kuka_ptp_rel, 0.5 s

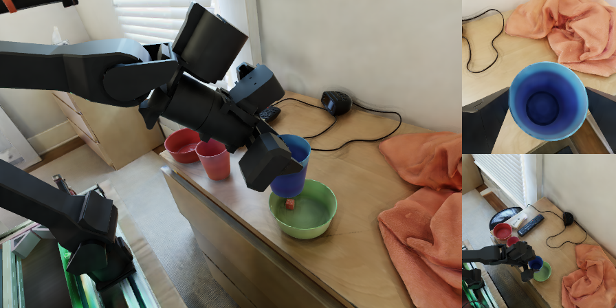R joints -20 64 45 -26 0 0, 307 -112 172, 68 -25 -69, -34 -94 1, 74. Camera 100 -363 430, 34 71 -61, 82 -54 -17

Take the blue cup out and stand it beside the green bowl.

PTP_REL {A1 -13.19, A2 17.33, A3 4.34, A4 13.46, A5 0.33, A6 0.36}
GRIP(68.7)
